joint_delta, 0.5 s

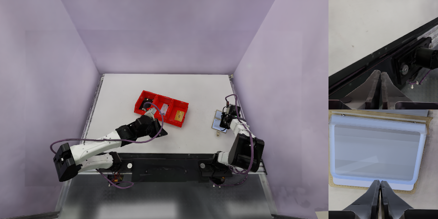R joints -19 75 36 -22 0 -1, 259 -389 47, 47 -15 -87, -30 -95 0, 0. L joints -56 61 39 -13 3 -61, 152 6 182, 42 -72 -55, -15 -65 74, 0. Camera -169 13 969, 52 0 -86, 0 -100 0

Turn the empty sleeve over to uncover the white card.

R518464448551526538500
